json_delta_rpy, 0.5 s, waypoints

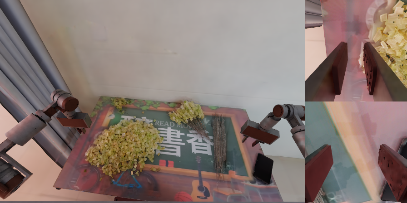R 485 -586 73, 0 0 -100, -48 -88 0, 48. L 524 418 125, 0 0 -100, -8 -100 0, 17. Base. Camera 61 0 884, 68 0 -73, 0 -100 0

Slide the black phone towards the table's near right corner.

{"right": {"position": {"x": -37.2, "y": -111.1, "z": -7.0}, "rotation": {"roll": 0.0, "pitch": -0.1, "yaw": -8.9}}, "left": {"position": {"x": 0.3, "y": -0.1, "z": 0.0}, "rotation": {"roll": 0.1, "pitch": 0.0, "yaw": 0.0}, "grip": 0.21}, "base": {"forward": 0.0, "left": 0.0, "turn_left": -0.1}}
